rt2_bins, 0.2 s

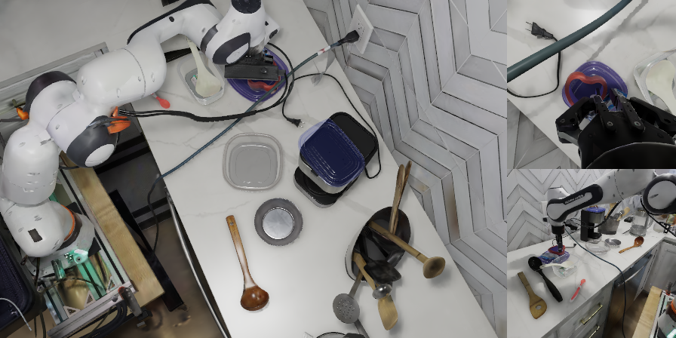R 694 77 63, 1 -1 -100, -81 58 -1, 26. Camera 322 -525 1366, 16 25 -95, 84 -54 0

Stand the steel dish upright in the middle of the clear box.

0 111 113 147 124 121 130 178
